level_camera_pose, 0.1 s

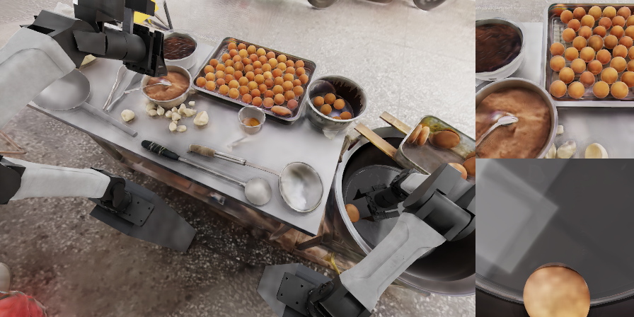R 481 856 212, 4 100 2, 19 1 -98, 74. L -219 422 481, 29 67 68, 92 1 -40, 42. Camera 946, 0 89 45, 100 0 0
R620714303504600502519501402074 L445606370529567568592501460042

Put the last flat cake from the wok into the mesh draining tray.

R624724304506600503520502402074 L445605370529567569592501460042
